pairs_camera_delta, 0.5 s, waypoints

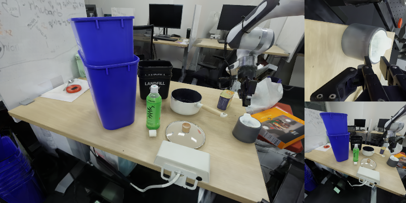R 423 8 668, -17 95 -27, -11 -29 -95, 22. Camera 469, 3 -85 -53

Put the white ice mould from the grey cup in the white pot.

position x=-6 y=+40 z=-14 rotation rx=+0.0 ry=-0.1 rz=-0.6 grip=+1
